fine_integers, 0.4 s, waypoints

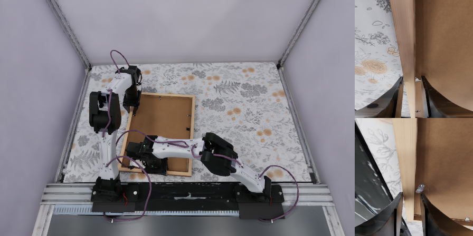R 94 97 23, -10 -1 -100, 99 -6 -10, 25. L 410 276 23, 2 12 -99, -8 -99 -12, 25. Camera -158 19 959, 49 2 -87, 1 -100 -2
9392,9673,2311,-22447,-21059,1215,2477,41047,27635,2348,-30219,1220,-254,2472

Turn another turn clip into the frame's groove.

9309,9747,2533,-22447,-21059,1215,3582,40938,27843,2646,-30246,1230,-97,3619
